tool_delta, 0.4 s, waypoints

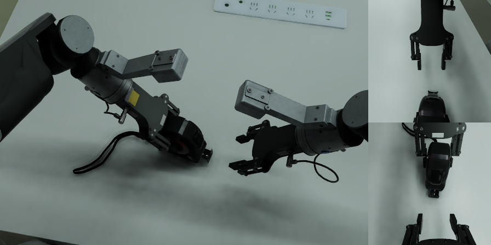R 101 763 382, -62 76 18, 28 0 96, 46. L -15 765 420, 64 75 -18, -27 0 -96, 44. Camera 821, 0 86 50, 100 0 0

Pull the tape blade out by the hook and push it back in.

R500500500500500500499 L504502498500501501484
